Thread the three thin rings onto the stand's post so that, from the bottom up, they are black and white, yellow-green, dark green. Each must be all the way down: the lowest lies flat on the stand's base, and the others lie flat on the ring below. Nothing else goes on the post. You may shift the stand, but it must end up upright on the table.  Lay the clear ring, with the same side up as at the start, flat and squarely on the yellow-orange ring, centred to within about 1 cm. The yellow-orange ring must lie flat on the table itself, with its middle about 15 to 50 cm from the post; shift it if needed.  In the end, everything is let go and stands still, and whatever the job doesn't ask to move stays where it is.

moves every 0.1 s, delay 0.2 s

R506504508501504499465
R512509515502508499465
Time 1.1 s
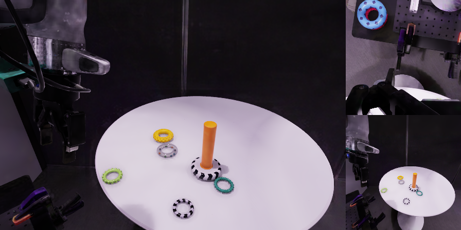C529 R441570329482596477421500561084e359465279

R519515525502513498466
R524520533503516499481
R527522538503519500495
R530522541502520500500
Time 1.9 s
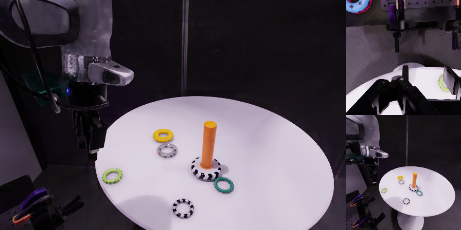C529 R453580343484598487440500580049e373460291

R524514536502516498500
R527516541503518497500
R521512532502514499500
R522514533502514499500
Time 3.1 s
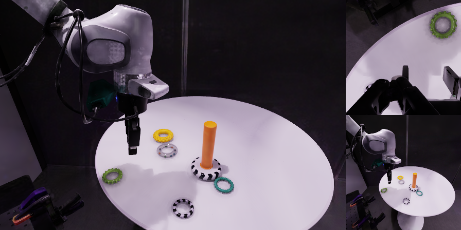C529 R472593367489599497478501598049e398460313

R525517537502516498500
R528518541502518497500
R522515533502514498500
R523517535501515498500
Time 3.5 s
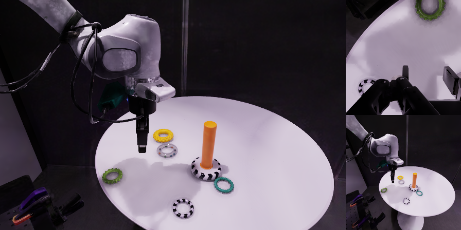C529 R479598375493600499492501600049e404463319

R525518536501516498500
R526517538501517498500
R522515533501514498500
R521514530501512498500
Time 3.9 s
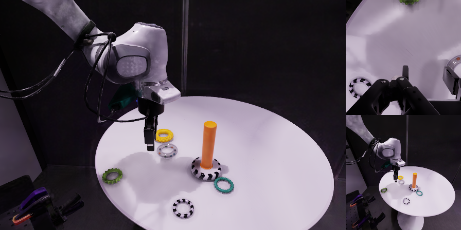C529 R485603383495600500507501600049e410467326

R519512526501511498500
R518509523501510498500
R516508520501509499500
R515506518501508499500
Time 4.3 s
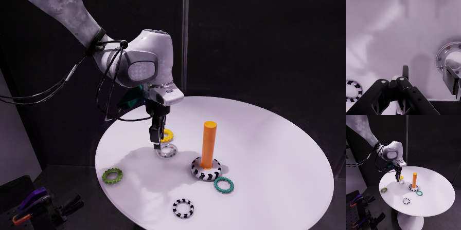C529 R488607388497600500516500599049e415470330

R513505515500506499500
R511504513500506499500
R510504513500506499500
R510504513500506499500
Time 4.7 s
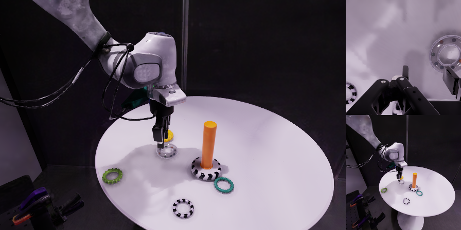C529 R492609392498600500522500598049e417473334

R511504513500505499500
R510503511500504499500
R508502508500503499500
R506501506500503499500
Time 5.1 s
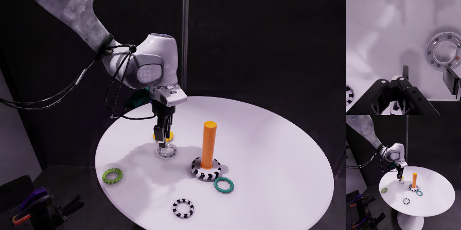C529 R493610394499600500525500597049e418474335

R505500505
R505499505
R505499505
R504500504
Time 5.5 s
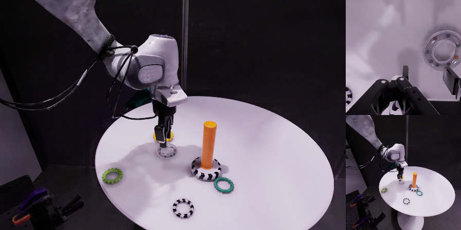C529 R493610395499600500526500597049e419475336

R503501503
R502501502
hold
hold
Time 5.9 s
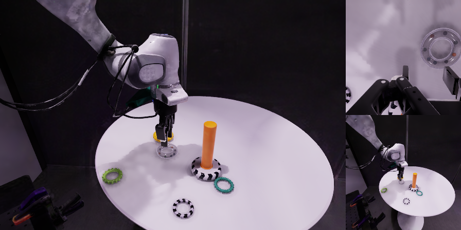C529 R494610396500600500527500596049e419475337

hold
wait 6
R495507506
R492515513
R492530515
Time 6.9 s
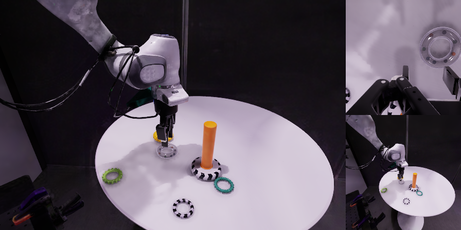C529 R495610396500600500528500596049e419476338

R494543515
R498539511
R501539507
R503536505
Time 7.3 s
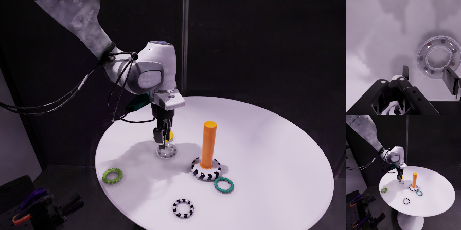C529 R492617399499600500527500596049e420479340

R502528505
R502523505
R500515504
R499509503
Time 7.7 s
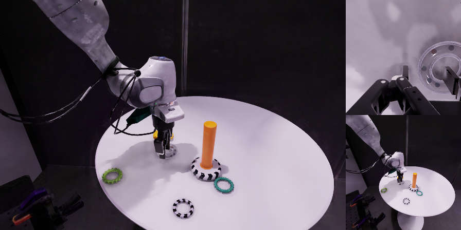C529 R492627399500600499528501596049e424484345

R498504502
R499502503
R499501503
R499501503
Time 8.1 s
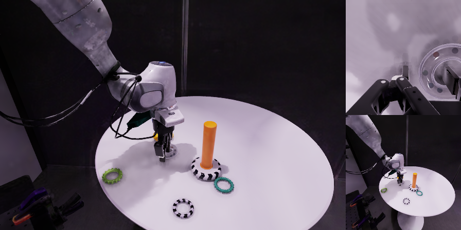C529 R492630400500600499528501596049e425486346

R499501503
R499501502
R499501500501500500460
R500501499501500500460
R500501498501500500462
R499501497500500500477
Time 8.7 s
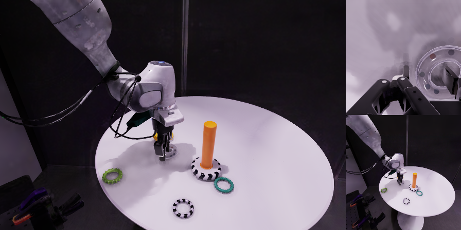C529 R492630401500600500527500596032e425486346

R499501497500500500485
R498501498500499500485
R498501498500499500485
R498501498
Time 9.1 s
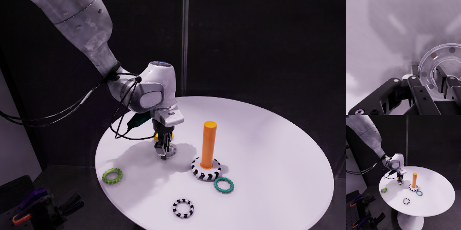C529 R492630401500600501528499596024e425486346

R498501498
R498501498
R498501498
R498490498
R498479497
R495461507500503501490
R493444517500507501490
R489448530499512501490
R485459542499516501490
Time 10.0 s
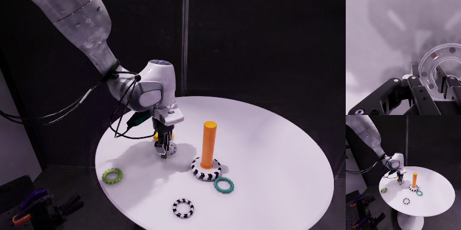C529 R492627401500600501528499596024e424484345

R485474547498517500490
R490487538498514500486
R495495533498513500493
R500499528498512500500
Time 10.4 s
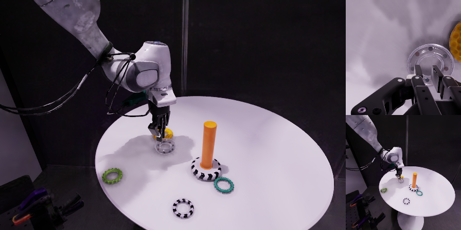C529 R486616413500600503542498591010e419481345

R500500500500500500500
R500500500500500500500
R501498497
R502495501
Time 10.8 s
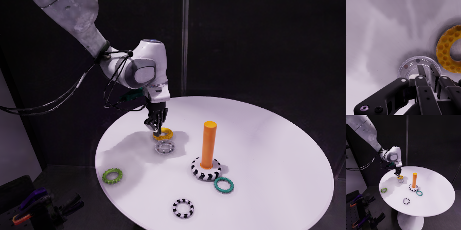C529 R485617417500600503547498588009e418482347

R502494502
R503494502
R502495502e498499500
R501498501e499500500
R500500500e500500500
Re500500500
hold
